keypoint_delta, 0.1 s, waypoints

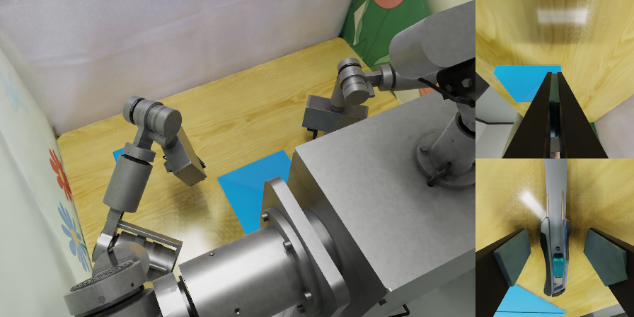R 248 969 674, 0 100 0, 96 0 -26, 61. L -97 863 527, 31 94 15, -43 0 91, 0. Camera 992, 0 84 54, 100 0 0

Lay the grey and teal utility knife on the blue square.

R500501500504499497496499502 L497501501499499500499499500
